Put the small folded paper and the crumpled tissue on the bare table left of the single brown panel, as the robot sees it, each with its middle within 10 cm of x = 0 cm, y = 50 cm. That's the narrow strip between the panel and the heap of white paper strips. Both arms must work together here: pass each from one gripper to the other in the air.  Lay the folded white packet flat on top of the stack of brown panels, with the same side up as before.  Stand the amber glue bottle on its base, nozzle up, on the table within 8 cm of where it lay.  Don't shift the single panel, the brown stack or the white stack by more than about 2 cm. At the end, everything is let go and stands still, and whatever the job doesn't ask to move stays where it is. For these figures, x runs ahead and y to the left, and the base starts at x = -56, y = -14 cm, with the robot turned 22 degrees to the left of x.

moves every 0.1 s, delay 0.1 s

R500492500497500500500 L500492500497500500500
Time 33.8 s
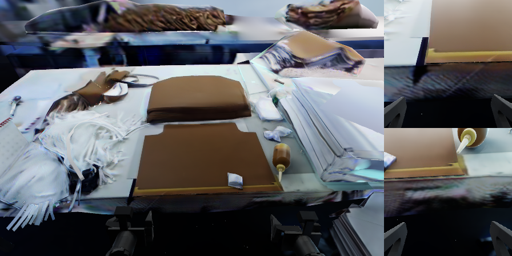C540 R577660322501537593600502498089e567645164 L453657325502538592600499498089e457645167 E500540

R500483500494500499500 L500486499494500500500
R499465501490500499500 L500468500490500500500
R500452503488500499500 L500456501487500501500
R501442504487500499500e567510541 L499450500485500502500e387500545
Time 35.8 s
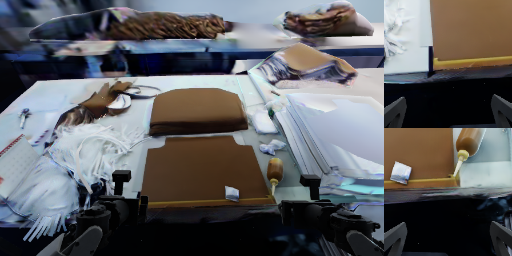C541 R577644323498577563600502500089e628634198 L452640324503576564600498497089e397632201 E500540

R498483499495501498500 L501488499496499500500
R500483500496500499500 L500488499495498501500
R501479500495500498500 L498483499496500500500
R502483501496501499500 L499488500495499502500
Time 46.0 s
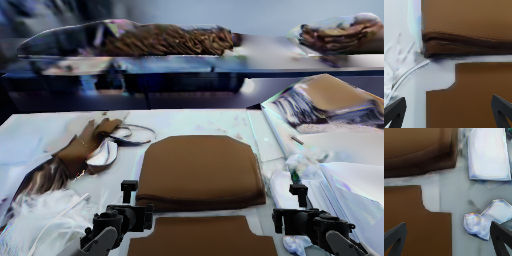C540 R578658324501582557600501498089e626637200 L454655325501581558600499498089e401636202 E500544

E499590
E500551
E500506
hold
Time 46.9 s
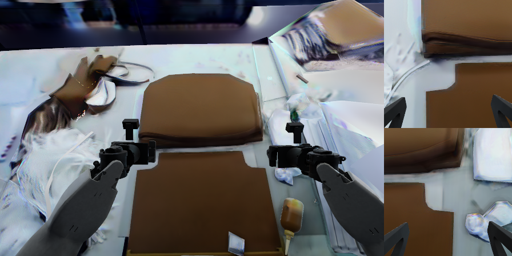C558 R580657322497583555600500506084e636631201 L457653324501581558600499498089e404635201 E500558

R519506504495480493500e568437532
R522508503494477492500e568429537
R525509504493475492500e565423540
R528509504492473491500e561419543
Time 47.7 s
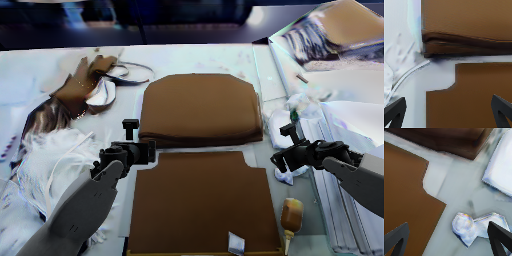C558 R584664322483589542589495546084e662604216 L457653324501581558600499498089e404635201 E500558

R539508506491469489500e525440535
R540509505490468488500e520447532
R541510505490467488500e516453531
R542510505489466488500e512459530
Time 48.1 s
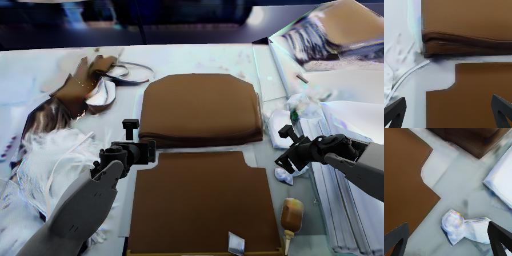C558 R587667323480592533576493565084e667593224 L457653324501581558600499498089e404635201 E500558

R543511505489464487500e509464529
R544511505489463487500e506469529
R545512505488462486500e504474528
R545512505488462486500e501479528
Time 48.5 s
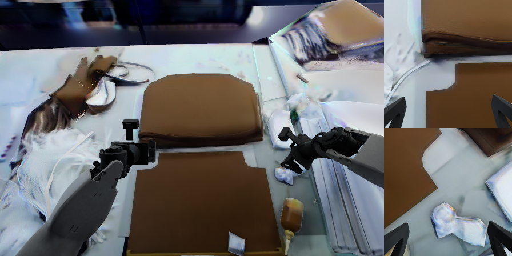C558 R592670323478595521555494583084e669587230 L457653324501581558600499498089e404635201 E500558

R545512505488462486500e499483527
R543511505488462486500e497488527
R541510505489464486500e496492526
R537508507490467487500e494496524
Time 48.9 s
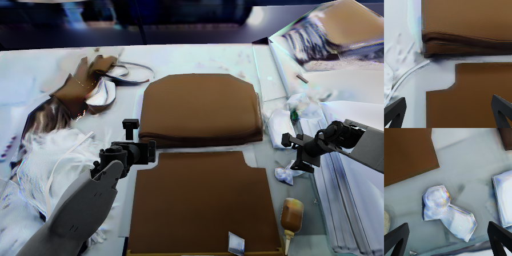C558 R602675322484599504524499597084e668584236 L457653324501581558600499498089e404635201 E500558

R528506508492470490500e493500522
R517504512495477494500
R510505509496481496500
R508506506495482496500
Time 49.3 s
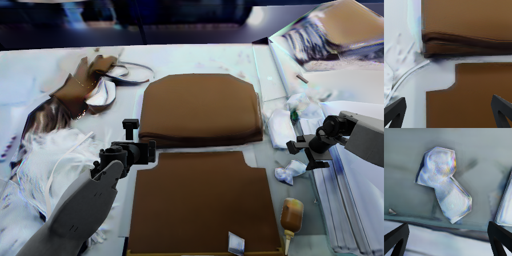C558 R611679324497599490489509599084e666585243 L457653324501581558600499498089e404635201 E500558

R506511503495483496500
R506513504497486497500
R505512504497489498500
R503510502498493498500
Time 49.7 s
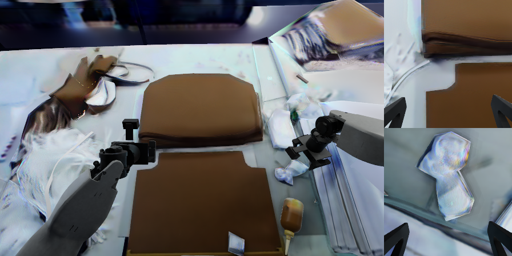C558 R614683324503599485471516594084e664587247 L457653324501581558600499498089e404635201 E500558

R501508503499496499500
R499506502
R499506501500497500500
R501507500499497499500
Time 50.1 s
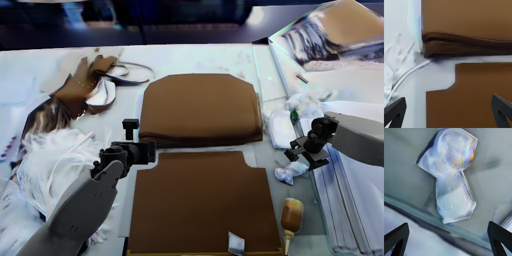C558 R614687324506598483466518592084e662589249 L457653324501581558600499498089e404635201 E500558

R500508500499497499500
R499506501
R498502500
hold
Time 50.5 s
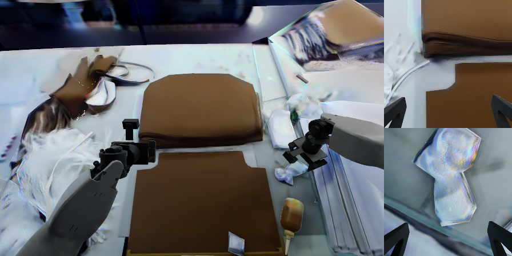C558 R614689324507598483464519591084e662590250 L457653324501581558600499498089e404635201 E500558

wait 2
R501503500
R501506500499499500500
R501506501
R499506500500498501500
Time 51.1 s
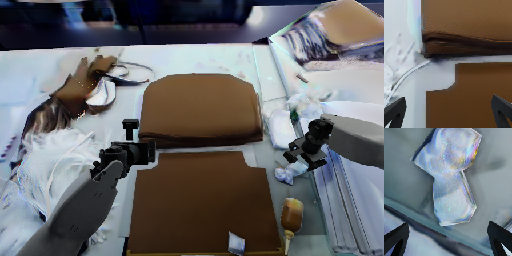C558 R615691325507598482463519591084e661590250 L457653324501581558600499498089e404635201 E500558

R499506500
R500507499
R500508498
R499508499
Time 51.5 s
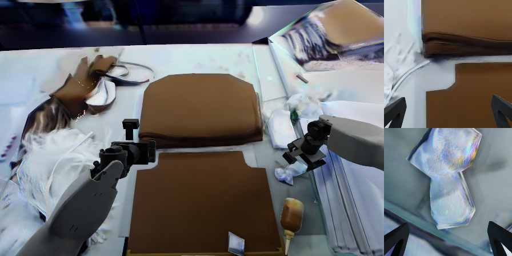C558 R615693325507598483462519591084e661591251 L457653324501581558600499498089e404635201 E500558

R499506499
R499506499
R499507499
R499506499
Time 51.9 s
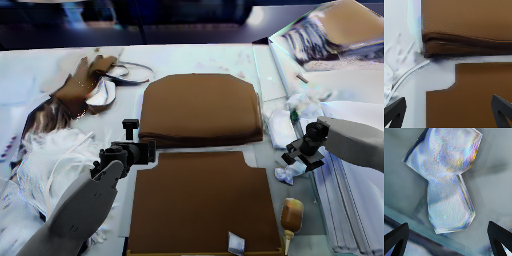C558 R615695325507598483462518591084e660592251 L457653324501581558600499498089e404635201 E500558

R499507498
R499507499
R499506499
R499506498
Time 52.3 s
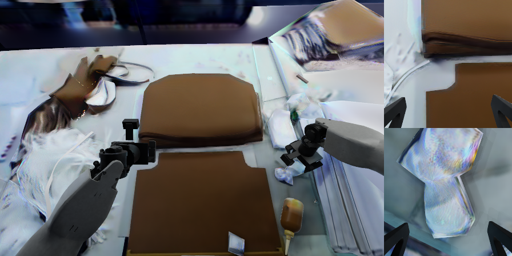C558 R615698325507598483462519590084e659593251 L457653324501581558600499498089e404635201 E500558

R499507498
R499506499
R499507498
R499507499
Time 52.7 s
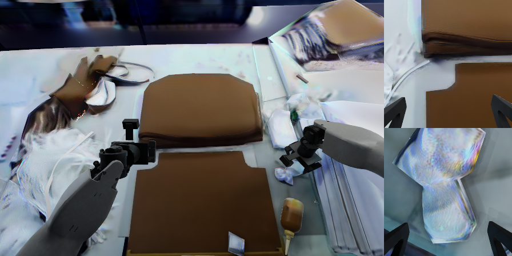C558 R615700325507598483462519591084e658594252 L457653324501581558600499498089e404635201 E500558

R500506499
R499506499
R499507499
R499506499
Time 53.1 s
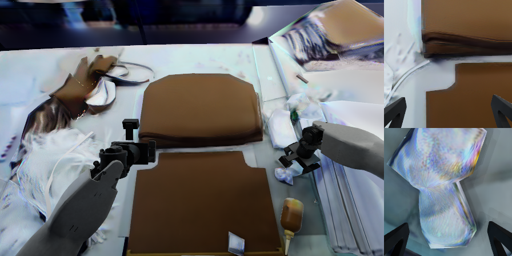C558 R615702325507598483462518591084e658595252 L457653324501581558600499498089e404635201 E500558

R499507498
R499508498
R499506499
R499507498
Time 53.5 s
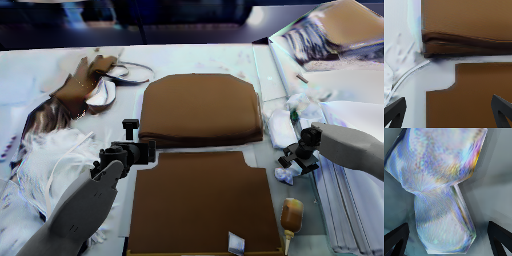C558 R615703325507598483462519591084e657596252 L457653324501581558600499498089e404635201 E500558

R500500500
hold
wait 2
R500499500500500500494
R500498499500500500494
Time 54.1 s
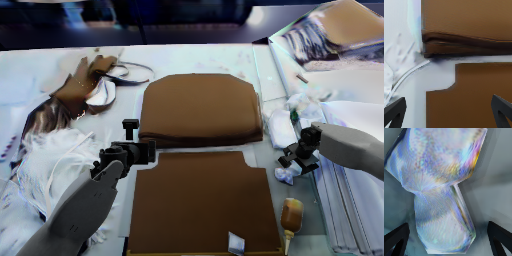C558 R615704325507598483462519590082e657596252 L457653324501581558600499498089e404635201 E500558

R500498499500500500488
R501498498499500500488
R501499499499500500488
R501499500499500499488
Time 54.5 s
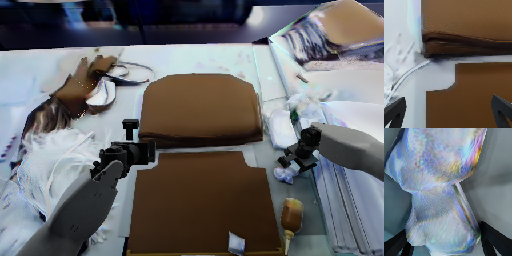C558 R615704326507598483461518590066e657596252 L457653324501581558600499498089e404635201 E500558

R500498500500500499488
R500498500500500500488
R500499500500500500488
R501499500500501500488
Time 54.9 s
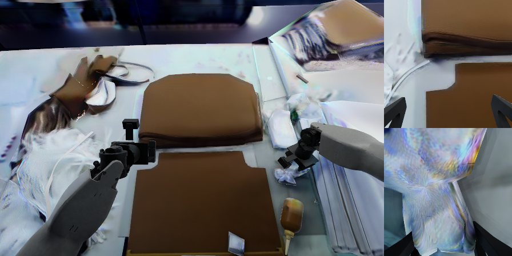C558 R615704325507598482461519590045e657596252 L457653324501581558600499498089e404635201 E500558

R500499501500500500491
R500499500500500500494
R500499499500500500495
R500500499500500500495
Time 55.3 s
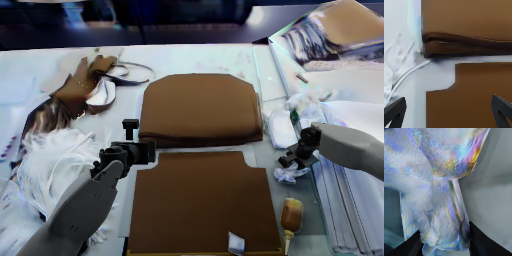C558 R615704325507598482461519590041e657596252 L457653324501581558600499498089e404635201 E500558

R500500500500500500504
hold
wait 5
R499493500
R499488500
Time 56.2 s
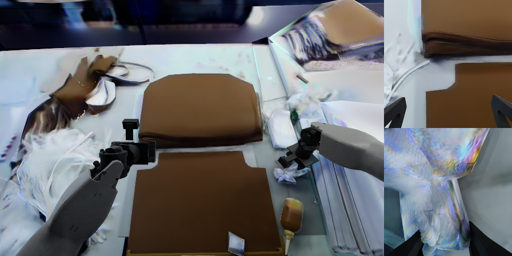C558 R615704325507598482461519590040e657596252 L457653324501581558600499498089e404635201 E500558

R497481500
R497475501500500500504
R499482502500501500504
R501491504501501500504
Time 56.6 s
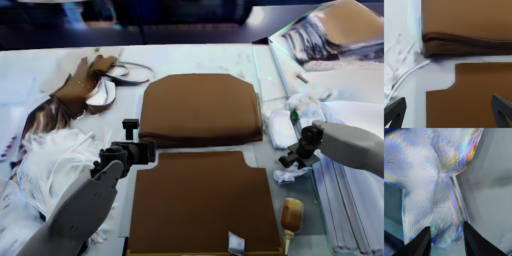C558 R613698324507598481460520590032e658594252 L457653324501581558600499498089e404635201 E500558

R501496503501501500504
R501496502501500500504
R501497502501500500504
R502497502500501500504
